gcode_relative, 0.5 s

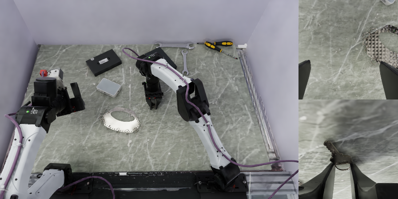R 350 -42 12, -14 -2 -99, 12 -99 1, 20. L 253 280 190, 71 -4 -71, 15 -97 21, 88. Camera -177 10 952, 51 -3 -86, -1 -100 3

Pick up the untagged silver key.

T1 G91 G1 X1.0 Y1.0 Z43.2 A2.5 B-1.0 C-1.6 S12.8
T2 G91 G1 X0.3 Y-27.9 Z2.1 A0.5 B-4.1 C-5.8 S34.7
